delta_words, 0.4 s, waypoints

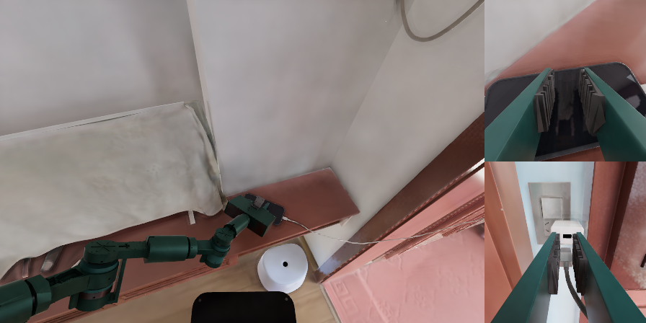R 834 407 332, -30 0 95, 95 1 30, 12. L 73 795 405, 43 63 64, 83 1 -56, 23. Base. Camera 832, -1 79 61, 100 1 0

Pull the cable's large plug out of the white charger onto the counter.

R left 107 down 133 near 50 tipnear 8 cw 3 tipleft 29 close 12 L right 0 close 1 B500500500
